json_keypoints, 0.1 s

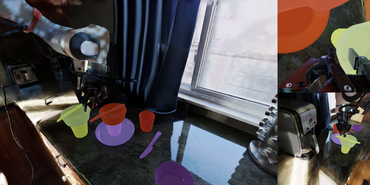R 454 106 131, -26 7 -96, -91 31 27, 32. Camera 204 -396 487, 68 57 -47, 64 -77 0
{"arm": {"points": [485.4, 97.3, 246.6, 477.5, 97.9, 124.1, 430.1, 113.8, 138.2]}}

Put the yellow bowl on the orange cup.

{"arm": {"points": [482.5, 97.6, 243.5, 463.5, 103.7, 124.8, 445.1, 109.8, 129.7]}}
